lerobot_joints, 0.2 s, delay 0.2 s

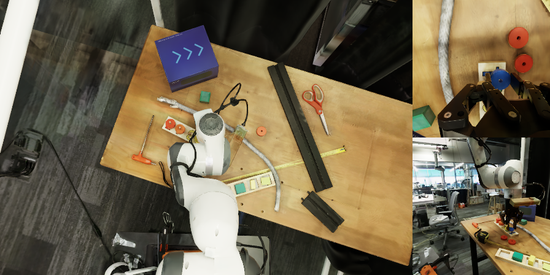R joints -19 18 17 -129 -8 145 -62, 534 -15 46, -2 -1 -100, -91 41 2, 35. Camera 332 -14 1374, 17 1 -99, 6 -100 0
{"j1.pos": -18.6, "j2.pos": 18.0, "j3.pos": 16.5, "j4.pos": -129.2, "j5.pos": -8.1, "j6.pos": 144.6, "j7.pos": -62.0, "grip.pos": 43}

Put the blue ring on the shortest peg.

{"j1.pos": -18.3, "j2.pos": 19.1, "j3.pos": 16.0, "j4.pos": -128.7, "j5.pos": -7.6, "j6.pos": 146.7, "j7.pos": -63.2, "grip.pos": 25}
